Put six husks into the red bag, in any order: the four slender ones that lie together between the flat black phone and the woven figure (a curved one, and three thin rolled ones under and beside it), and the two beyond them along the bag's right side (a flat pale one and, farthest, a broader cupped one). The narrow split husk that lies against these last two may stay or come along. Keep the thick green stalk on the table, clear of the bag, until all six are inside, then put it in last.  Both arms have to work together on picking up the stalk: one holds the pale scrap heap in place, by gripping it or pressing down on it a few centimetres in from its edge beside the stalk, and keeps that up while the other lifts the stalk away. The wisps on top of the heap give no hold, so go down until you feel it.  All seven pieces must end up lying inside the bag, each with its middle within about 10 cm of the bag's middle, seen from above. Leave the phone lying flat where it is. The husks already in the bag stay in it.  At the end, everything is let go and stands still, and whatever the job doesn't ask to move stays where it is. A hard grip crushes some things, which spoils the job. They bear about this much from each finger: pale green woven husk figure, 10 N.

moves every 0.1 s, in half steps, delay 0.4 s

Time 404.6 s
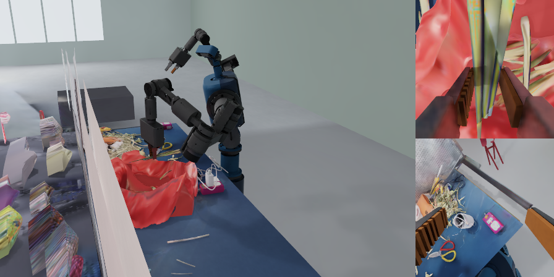C520 R438617880437577499543536583068 L439671642499600505557505418021 E530558

L501504494
hold
hold
hold
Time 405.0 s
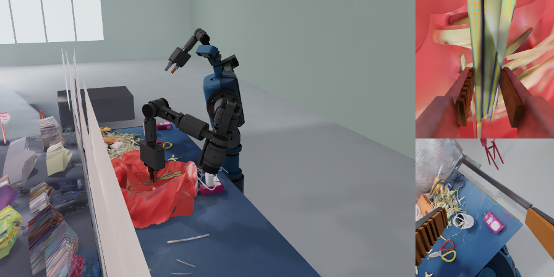C520 R438617880437577499542536583068 L442683627501600501559500419021 E530558

L500512500
L500524500
L499528502
L500530500
L500528500
L502518501
